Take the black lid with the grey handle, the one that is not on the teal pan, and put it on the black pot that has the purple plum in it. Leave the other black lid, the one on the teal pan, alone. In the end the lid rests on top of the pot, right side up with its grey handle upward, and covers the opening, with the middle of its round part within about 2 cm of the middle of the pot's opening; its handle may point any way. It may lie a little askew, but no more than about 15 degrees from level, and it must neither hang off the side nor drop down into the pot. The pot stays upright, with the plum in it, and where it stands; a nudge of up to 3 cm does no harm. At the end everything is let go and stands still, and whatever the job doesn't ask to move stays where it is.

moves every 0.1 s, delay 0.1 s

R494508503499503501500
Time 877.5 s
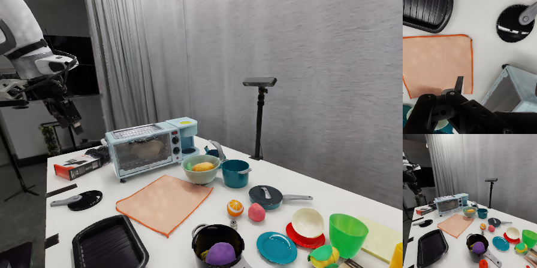C517 R401538394506597524420491559087e337448279

R488516506497507503500
R482525510496509504500
R483526512496511504500
R483526512496511504500
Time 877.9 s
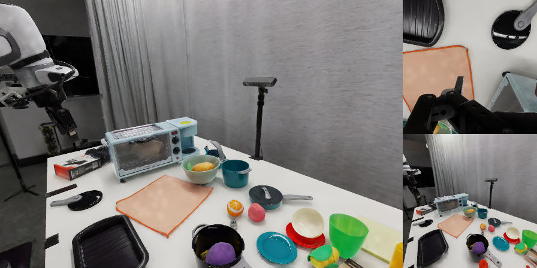C517 R396546397504598519427490567087e338447283

R482525513496511503500
R481525513497511504500
R481526512496511504500
R482526511496511504500
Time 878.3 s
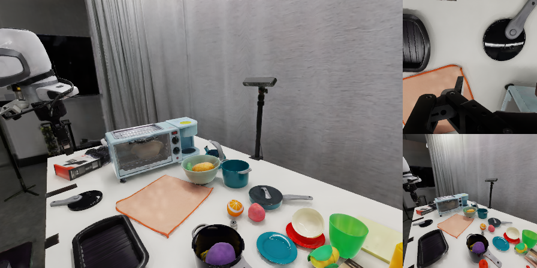C517 R387557401500599513439490579087e342446292

R483526513496511504500
R482526513496511504500
R482526512496511504500
R482526512496510503500
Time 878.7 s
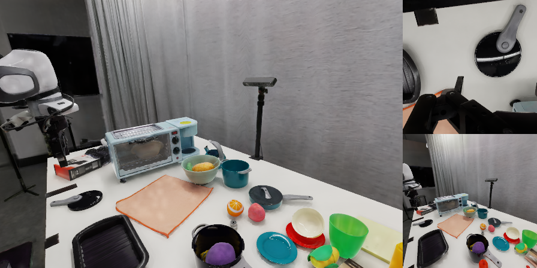C517 R379568406495600507454491588087e348445302

R483526511496510503500
R483527512496511504500
R483527512496511504500
R482527511496511504500
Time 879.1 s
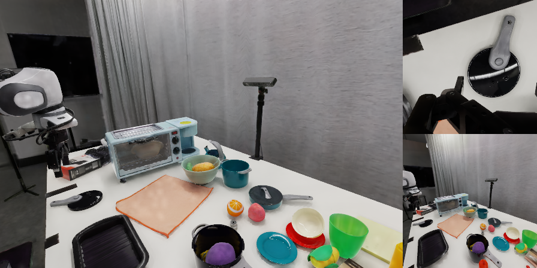C517 R371580410490599502469495595087e356447313

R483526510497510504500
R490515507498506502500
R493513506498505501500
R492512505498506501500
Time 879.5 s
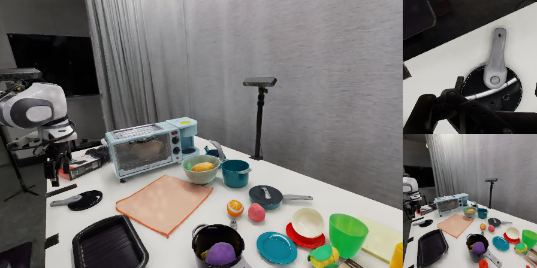C517 R365589413485599499481498598087e363450322

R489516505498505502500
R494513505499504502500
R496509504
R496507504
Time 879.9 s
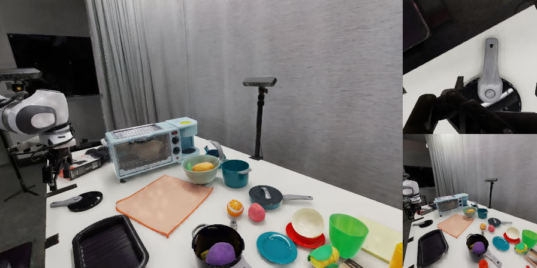C517 R362594414482598498487500599087e367452327

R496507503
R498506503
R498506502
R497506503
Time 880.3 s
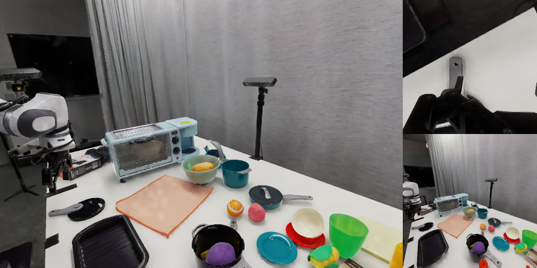C517 R360597415482598498488500599087e368453329

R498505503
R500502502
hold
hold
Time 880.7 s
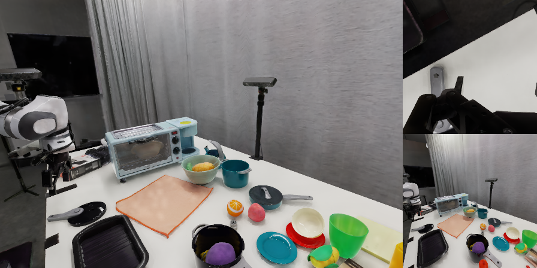C517 R359598415482598498488500599087e368454330

hold
R506502493500499499467
R511503485500499499466
R517504475500499500469
R518503473501499500479
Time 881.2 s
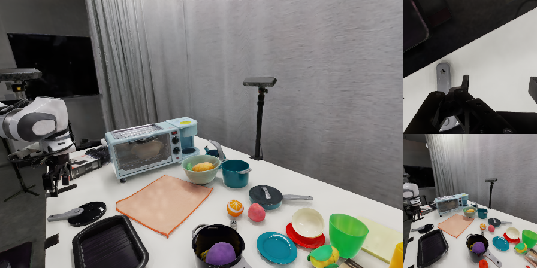C517 R362599411483598497487501599070e368453329

R518503472501499500489
R516503473
R515506474
R513509479500499500500
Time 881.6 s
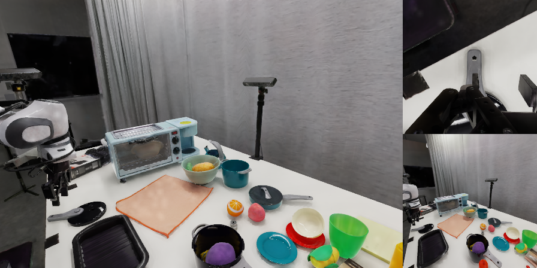C517 R369601400483599497486500599053e367451324

R508508485
R503510494
R499512498
R499514498
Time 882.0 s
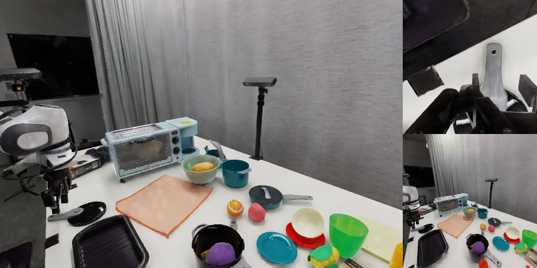C517 R372605395483598497485500599053e368451323

R500511498
R500505499
R499505500
R499507500
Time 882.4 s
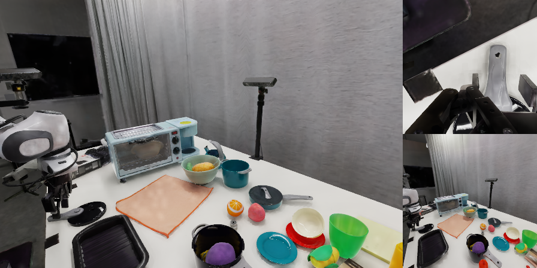C517 R371608394483598497485500599053e370453326

R499509500
R499508500
R500504501
R501502501501499500460
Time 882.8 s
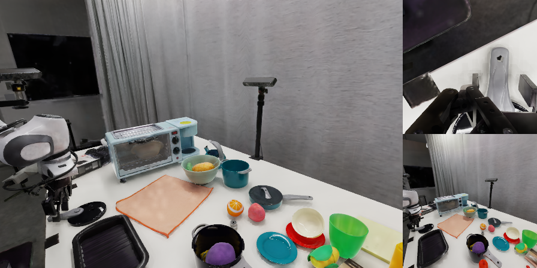C517 R371611394483598497485500599053e372454328

R501500501500499500460
R500501500500500500460
R500500500500500500460
R500500500500500500469
